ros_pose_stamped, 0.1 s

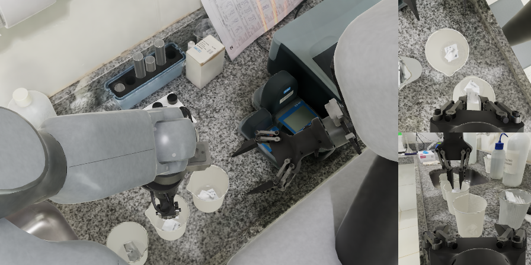R 269 -89 85, 31 84 -44, 94 -35 -1, 89. L 293 77 93, -1 0 -100, -87 49 0, 23. Camera -8 238 1016, 38 -30 -87, -62 -79 0
right_pose: {position: {x: 0.2694, y: -0.0893, z: 0.0848}, orientation: {x: -0.697, y: -0.484, z: -0.433, w: 0.304}}
right_gripper: {position: 0.0887}
left_pose: {position: {x: 0.2932, y: 0.0771, z: 0.0927}, orientation: {x: 0.506, y: -0.862, z: 0.000, w: 0.004}}
left_gripper: {position: 0.0229}

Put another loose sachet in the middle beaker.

right_pose: {position: {x: 0.2697, y: -0.0893, z: 0.0850}, orientation: {x: -0.697, y: -0.484, z: -0.433, w: 0.304}}
right_gripper: {position: 0.0894}
left_pose: {position: {x: 0.2931, y: 0.0780, z: 0.0737}, orientation: {x: 0.503, y: -0.864, z: 0.000, w: -0.001}}
left_gripper: {position: 0.0194}
